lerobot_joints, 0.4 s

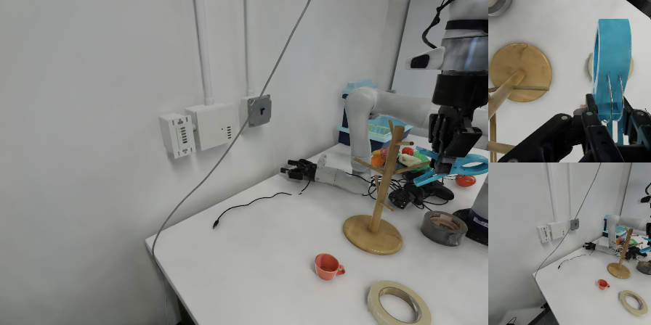R joints -59 6 52 -122 -3 122 -39, 528 -68 323, -6 3 -100, -55 83 6, 24. Camera 439 472 547, 71 -54 -45, -62 -78 -4
{"j1.pos": -58.9, "j2.pos": 5.7, "j3.pos": 51.9, "j4.pos": -122.3, "j5.pos": -2.7, "j6.pos": 122.2, "j7.pos": -39.1, "grip.pos": 27}

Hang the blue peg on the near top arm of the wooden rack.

{"j1.pos": -53.8, "j2.pos": 24.5, "j3.pos": 50.0, "j4.pos": -100.6, "j5.pos": -4.2, "j6.pos": 106.8, "j7.pos": -38.2, "grip.pos": 0}
